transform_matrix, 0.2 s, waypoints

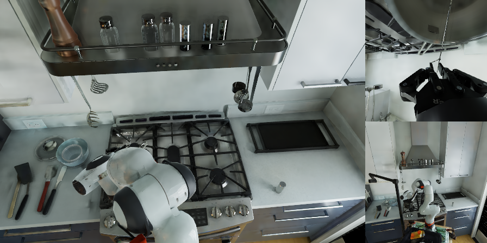R 455 477 213, 89 3 -45, -4 100 -2, 22. Camera -58 -45 1196, 60 25 -76, 38 -93 -1
matrix: -0.453 -0.043 0.890 0.455 -0.034 0.999 0.031 0.477 -0.891 -0.017 -0.454 0.213; gripper: 0.022

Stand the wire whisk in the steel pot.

matrix: -0.453 -0.031 0.891 0.455 -0.012 1.000 0.029 0.477 -0.891 0.002 -0.453 0.195; gripper: 0.000
